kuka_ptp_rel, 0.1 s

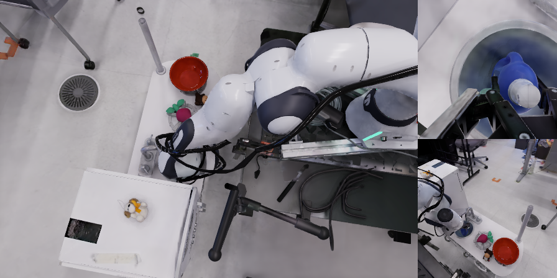R joints 11 89 14 -75 76 185 71, 563 184 13, 24 22 -95, 67 -75 0, 42. Camera 396 396 1221, 6 -26 -96, -98 -21 0

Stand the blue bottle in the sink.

PTP_REL {A1 -0.10, A2 0.01, A3 0.11, A4 -0.02, A5 -0.06, A6 0.06, A7 -0.04}
GRIP(1.6)
